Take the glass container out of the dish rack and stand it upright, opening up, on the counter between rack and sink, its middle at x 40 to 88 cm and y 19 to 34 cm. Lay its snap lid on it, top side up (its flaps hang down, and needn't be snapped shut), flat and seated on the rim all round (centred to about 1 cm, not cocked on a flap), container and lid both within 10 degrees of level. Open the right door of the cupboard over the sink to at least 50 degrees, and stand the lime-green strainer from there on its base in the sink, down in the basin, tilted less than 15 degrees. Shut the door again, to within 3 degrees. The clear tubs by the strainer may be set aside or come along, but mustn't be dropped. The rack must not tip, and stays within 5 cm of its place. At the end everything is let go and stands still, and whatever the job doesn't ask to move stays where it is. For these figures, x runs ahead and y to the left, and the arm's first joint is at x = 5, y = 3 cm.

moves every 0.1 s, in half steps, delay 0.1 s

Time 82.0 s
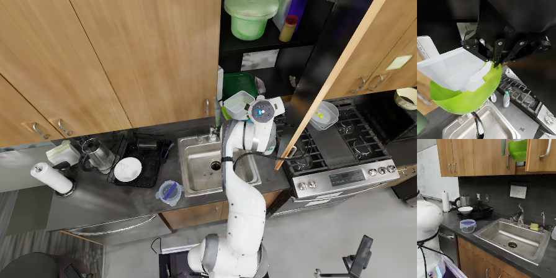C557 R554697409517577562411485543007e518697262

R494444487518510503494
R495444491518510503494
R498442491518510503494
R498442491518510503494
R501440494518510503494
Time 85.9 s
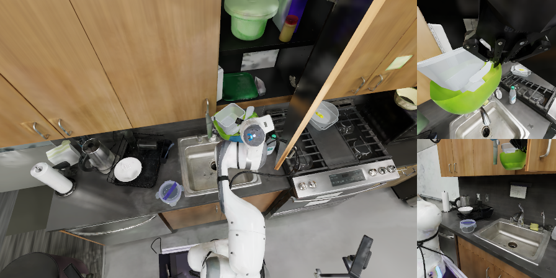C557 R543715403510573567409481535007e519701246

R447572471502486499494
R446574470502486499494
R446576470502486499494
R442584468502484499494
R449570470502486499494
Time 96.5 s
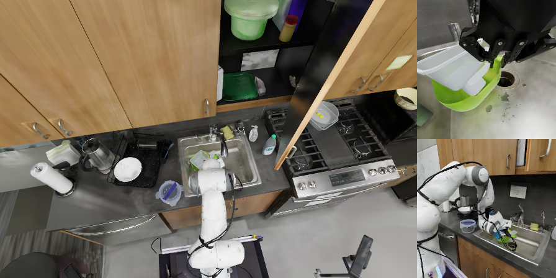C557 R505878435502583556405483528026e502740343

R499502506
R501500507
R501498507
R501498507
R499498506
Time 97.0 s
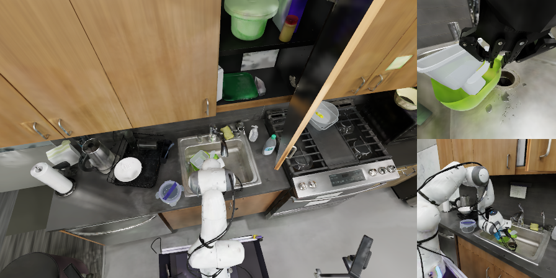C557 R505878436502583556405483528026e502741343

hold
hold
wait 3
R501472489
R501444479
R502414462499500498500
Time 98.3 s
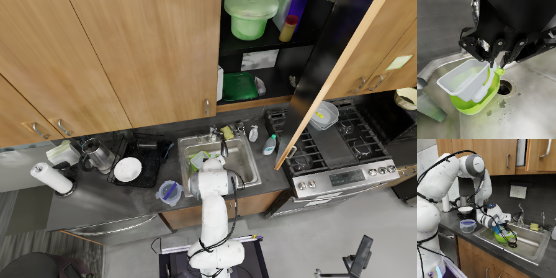C557 R505856429501582557403486521026e504723330

R526390375478484489500
R529380364477482488500
R526404385480488491500
R525396380480488491500
R527390376481488493500
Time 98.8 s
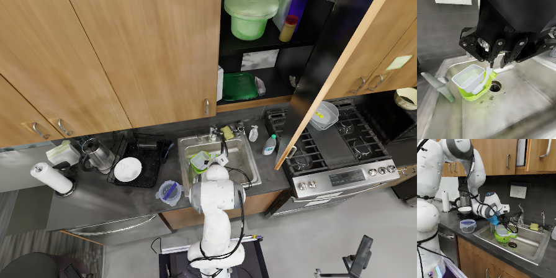C557 R508841416501587550401493513026e507707311

R533378368482486491500
R527404392488492495500
R529398388489494496500
R532394385490496498500
R546380384492500499500
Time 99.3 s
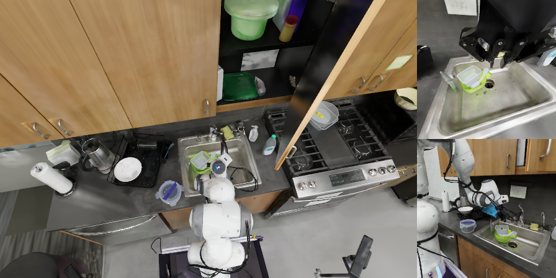C557 R513822403502589545400500506026e509698284

R553366383
R540400401
R539402403500504503500
R542402403500504503500
R553392398500506503500
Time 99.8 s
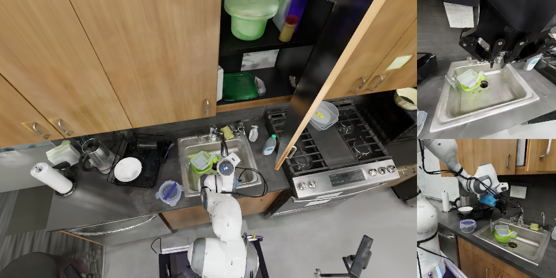C557 R523801391504589545400501507026e509698255

R559380393503506503500
R563378391504502505500
R564380389504498505500
R567386390504494505500
R571392391505490506500
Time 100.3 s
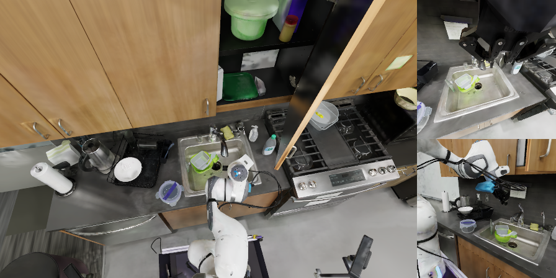C557 R537777376506588547400502508026e508707231

R575400393505484506500
R578408393505478506500
R581416394506472508500
R582422395506468508500
R585426398506466508500
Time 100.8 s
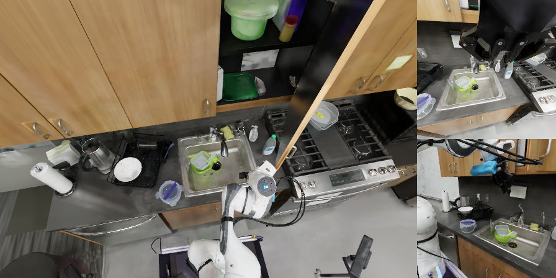C557 R555758358500585552400502497026e509718215

R584428401506464508500
R588426421508460509500
R592424442508458509500
R584436485506460511500
R573450519503464510500
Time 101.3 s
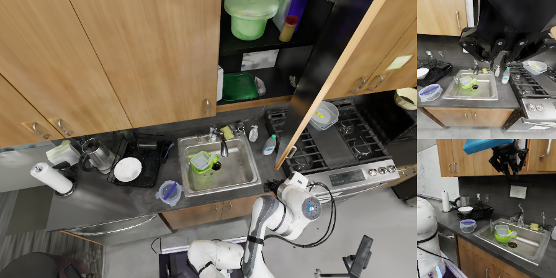C557 R577740343488580559403504476026e518723211

R564466546498468510500
R545482548495474509500
R537488550494478508500
R529492544494482508500
R523492540495484509500
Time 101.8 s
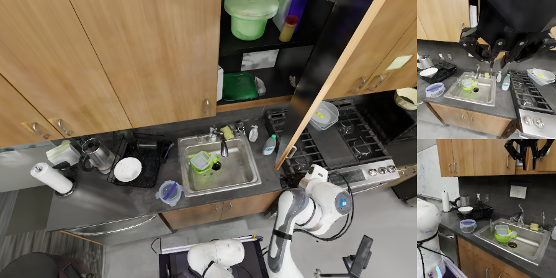C557 R587734350482580558407505465026e531720219

R517494536496484511500
R510498531497486513500
R506500526497486513500
R501502523497488513500
R499504521499488511500
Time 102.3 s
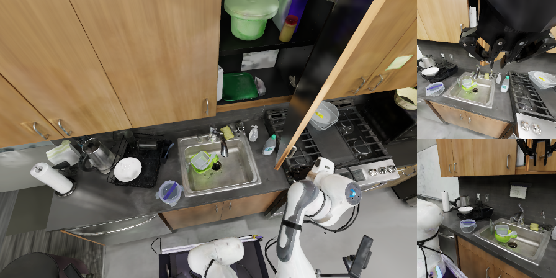C557 R591732354480579557408505461026e536717224

R498504523498488510500
R497506521496488511500
R494508518496490511500
R490510516496492511500
R487512513496492511500
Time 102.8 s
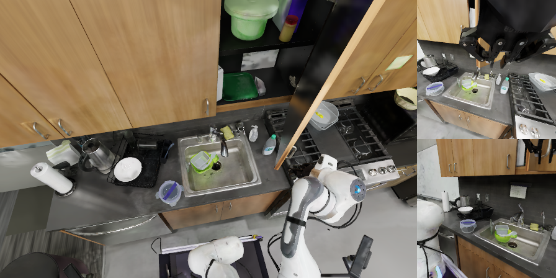C557 R594731356479579557409505459026e538716227

R485512510497492513500
R484514508497492513500
R485514507497492513500
R488512507498494510500
R492506506498496507500
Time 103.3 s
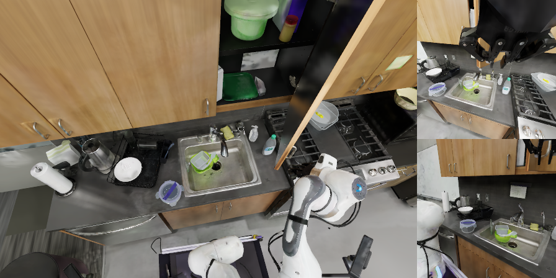C557 R592732357474579556410501457026e539716228

R495502504
hold
hold
hold
hold
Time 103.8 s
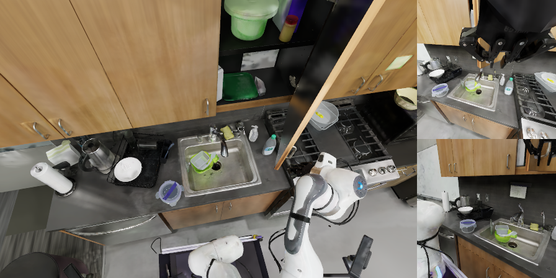C557 R592732358472578555410499456026e540716229

hold
R481502511500500500474
R462502524500500500474
R436502535502504499477
R417502544503508500486
R417502544504514499500
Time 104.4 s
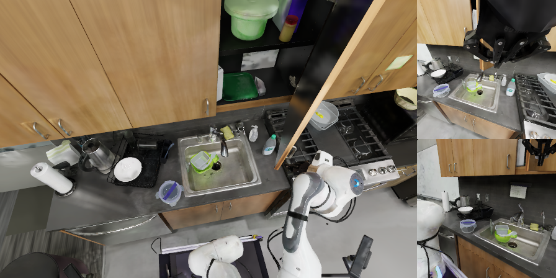C557 R585731361471579555411499454000e539715229

R414504540506518501500
R407506541508518504500
R405506540510520502500
R405504542511520504500
R405504542511520504500
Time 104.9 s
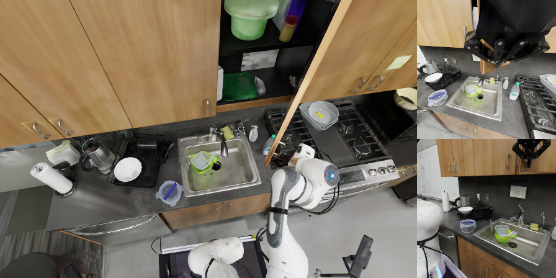C557 R571732370475578558408500461000e534713228

R408502540511520504500
R411502543513520503500
R413502546513520503500
R416502546513520503500
R419502552511520504500
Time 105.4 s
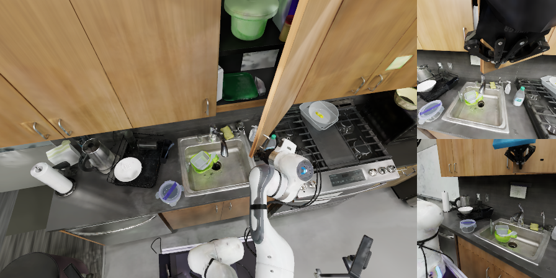C557 R553732381479574564405500469000e530712228

R422502557511520504500
R428502557510520502500
R432504565510520502500
R433502569510520499500
R435502569510520499500
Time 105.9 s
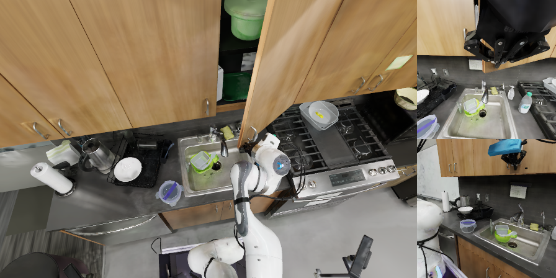C557 R540731392484571568403499477000e527708233

R439502574510520499500
R442502577510520502500
R446502576510520502500
R449500579510520502500
R450496583511520501500
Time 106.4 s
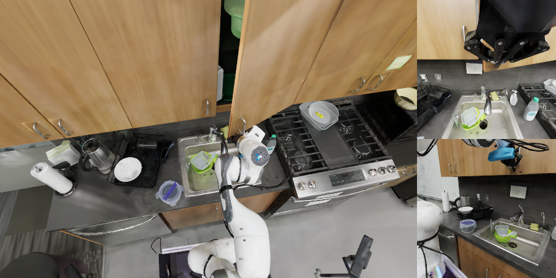C557 R530733405489569572401499485000e523703242

R454492585511520501500
R458490590510520499500
R463490593510520499500
R473488577510516499500
R478488573510516499500
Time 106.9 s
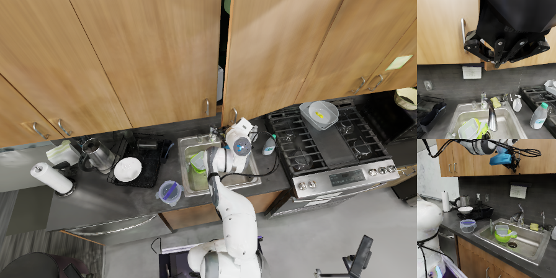C557 R522733420494566575400499493000e518699254

R483486564510514499500
R487484553509512498500
R489484546509512498500
R492484540509510498500
R493484535509510498500
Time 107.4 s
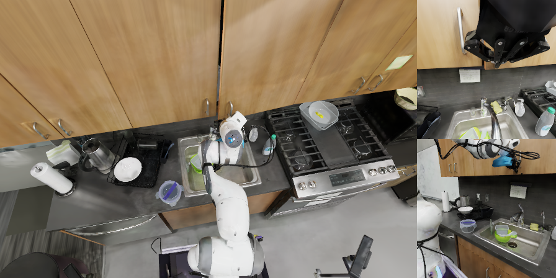C557 R519733430498565576400499498000e514697264

R495484525509508498500
R494484521507508496500
R494484518507508496500
R493484519509508498500
R494484521509506498500
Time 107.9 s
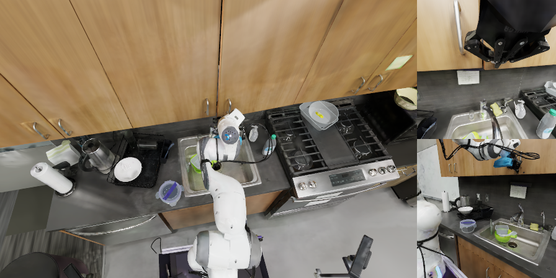C557 R518733433500564577400499501000e513696268

R492484522509506498500
R493484516509506498500
R493484511507506499500
R495484507506504498500
R497484503506504498500
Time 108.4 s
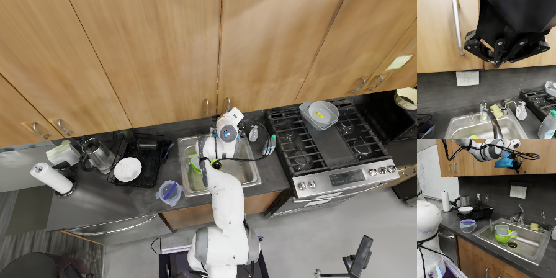C557 R518734436501564577400499502000e512696270

R497484500506504498500
R497484500506504498500
R496486498506502498500
R497490497
R499496496
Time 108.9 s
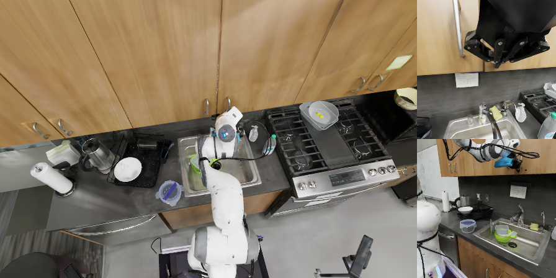C557 R517732437503562578400500503000e511696270

R501500494
R499502493
R499502493
R499504493
R499504493
R499502493
R499502496
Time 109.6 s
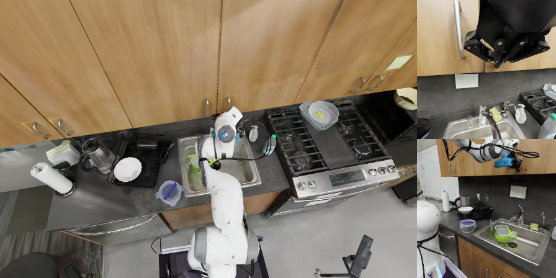C557 R517732436503562579400500503000e511696270

hold
hold
hold
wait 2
R505500472
R511500441
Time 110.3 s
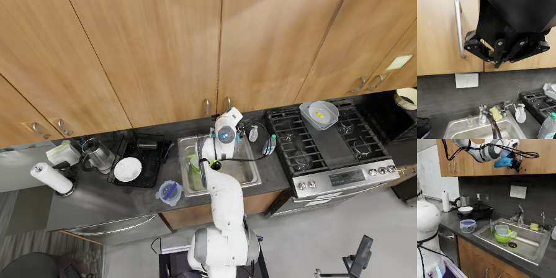C557 R517732435503562579400500503000e512696266

R518498415
R516498419
R514502410
R512508404497500500500
R512514396
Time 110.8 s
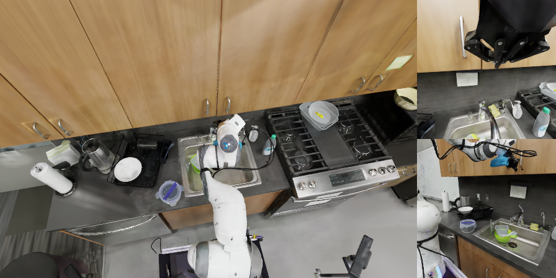C557 R520731423503561579400500504000e512698256

R509512414
R495526416490504501500
R481540417484506503500
R471552415481510503500
R478542433484508503500
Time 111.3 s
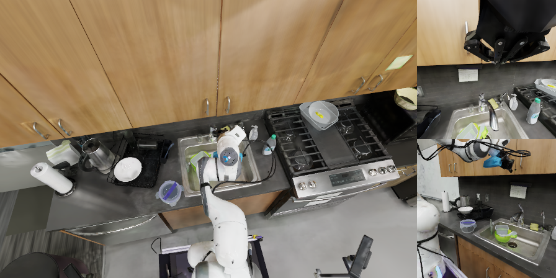C557 R518735409504564577400499505000e511701244

R470548445483510504500
R463556455480512504500
R451566463477514506500
R461552472480512504500
R460552476480514504500
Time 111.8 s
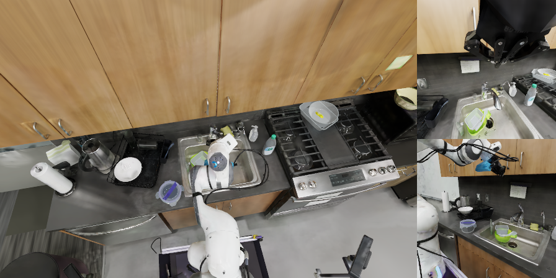C557 R508747401506572569401497511000e507702239

R458554478480516504500
R450562477477516504500
R460552484480514504500
R460554486480514504500
R456556487478516505500
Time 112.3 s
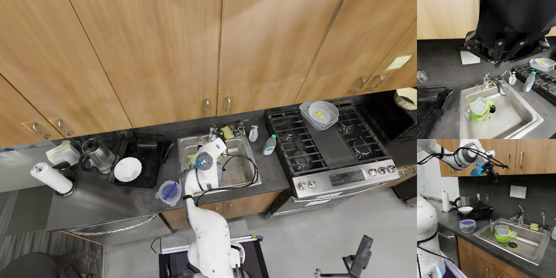C557 R499757397509579561402497519000e503702240

R447564487475516505500
R457550492480514504500
R454552492478514505500
R451554491478514505500
R443558491477516506500
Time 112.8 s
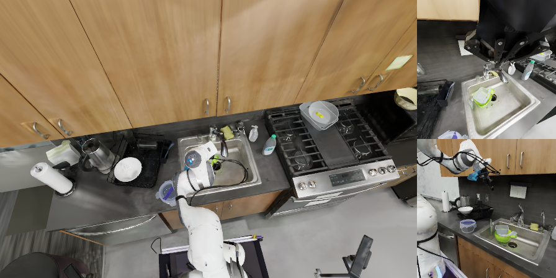C557 R490769393512585550404498527000e500701244

R452544496480512507500
R449546498480514507500
R448552497478514508500
R439560496476516509500
R448548499478512508500
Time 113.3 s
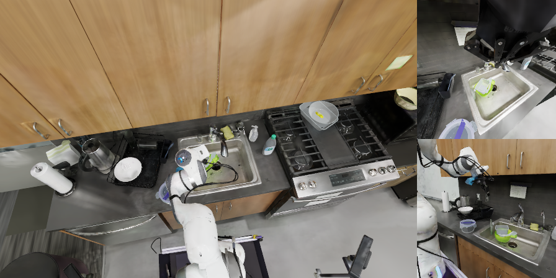C557 R482779391514590542406499534000e499699249

R446552501479514509500
R445558499478514511500
R439568496476516512500
R448554499479514509500
R448558499481514511500
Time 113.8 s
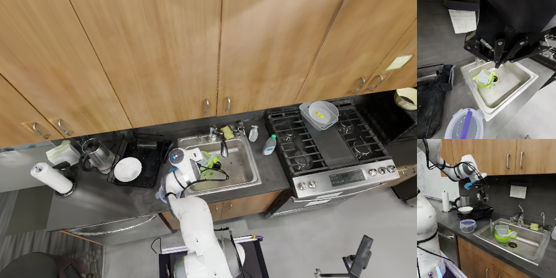C557 R473793388513594531409499541000e498697258

R448562499479516512500
R443572498479518512500
R452558501481514511500
R451562504482514513500
R451566507482514513500
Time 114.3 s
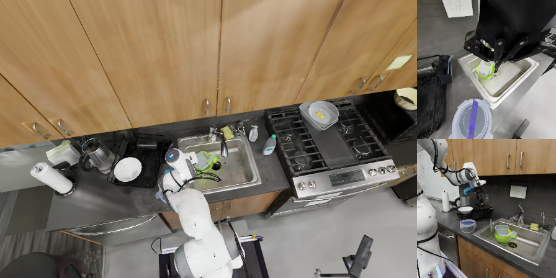C557 R467804386512597523412500547000e497697268

R447576508482516513500
R451562510486514512500
R451566513487514513500
R452572514487514513500
R452578514486514512500
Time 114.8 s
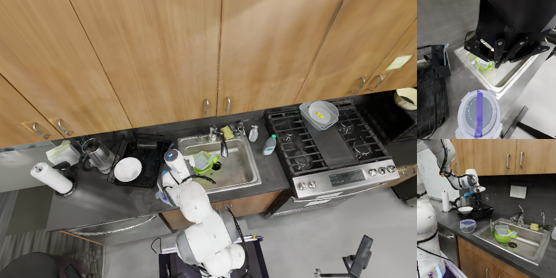C557 R460819384508599513417500555000e498697280

R457566515489512509500
R459562516489512509500
R462552516491512508500
R466546515491510508500
R469540516492508506500
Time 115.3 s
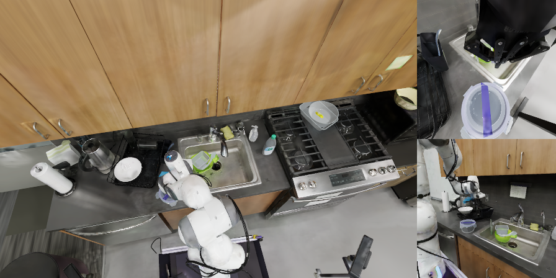C557 R456830384505600507420500560000e498699291

R470532514494508505500
R473526515494506505500
R475522513497506505500
R475520513497506505500
R476520512497506505500
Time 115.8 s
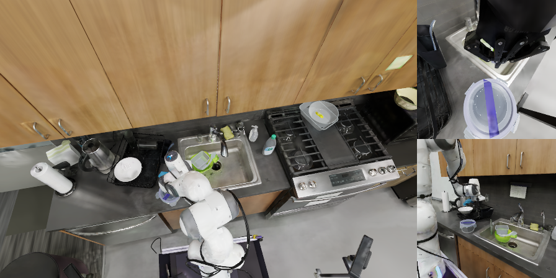C557 R454834384504600504422500563000e499701297

R476520512495504504500
R479516512495504504500
R479510512
R482506513
R483502511
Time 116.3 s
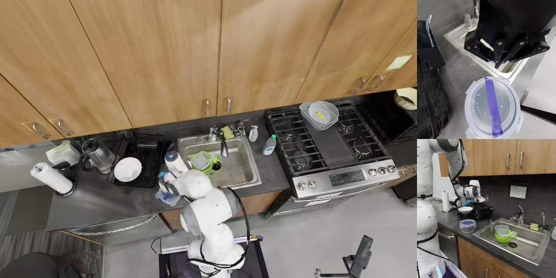C557 R453837384503600503423500564000e499701299

R485502513
R486502512
R486502509
R491502505
R497502503
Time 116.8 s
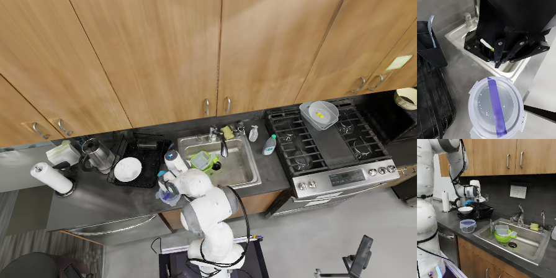C557 R451837385501600503423499564000e499702301

hold
R504500499
R506498498
R506498498
R505498496
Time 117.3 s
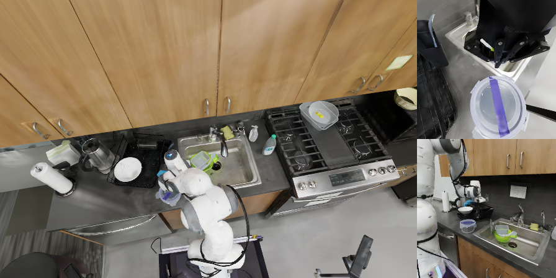C557 R451837386501600503424499564000e499702302

R505498496
R503496497
R502496499
R503496500
R503496500
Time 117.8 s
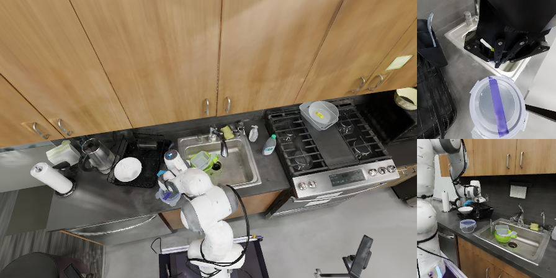C557 R451837385502600502424500564000e499703302

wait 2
R499520498
R497538500
R494546499
R489554499
R483554501
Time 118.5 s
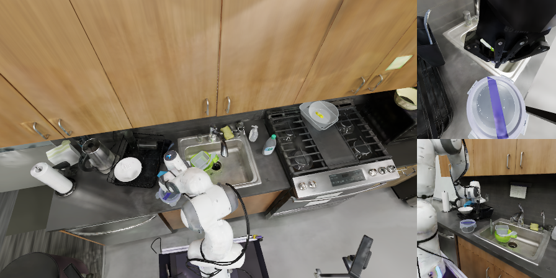C557 R452841385505600502423502564000e499704304

R481552503
R480546504502500506500
R481536505502500506500
R478526502502500506500
R476520499502500506500
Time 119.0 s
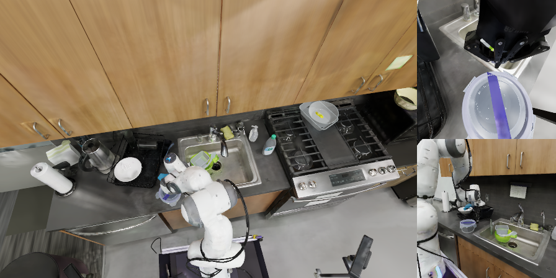C557 R451846384505600501423503564000e499705308

R476516499504500507500
R476514496504500507500
R476514494504502507500
R481514493502502506500
R485514494502500506500
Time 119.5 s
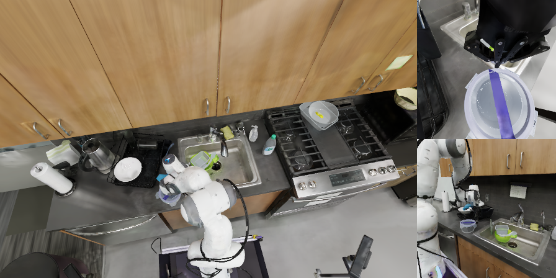C557 R449846383505600502423502564000e498706308

R486514496502500506500
R489514496502500506500
R489514496502500506500
R489514496502500506500
R490514498
R493510498
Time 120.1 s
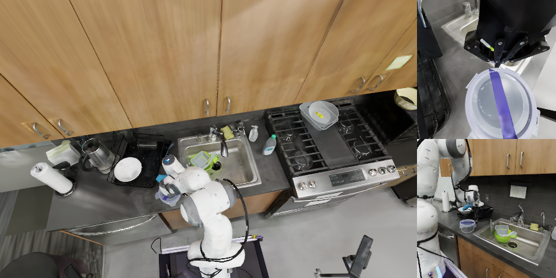C557 R448847383503600503423501564000e498706308

R496506498
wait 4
R508488509
R514476517
R515442518
R514410517
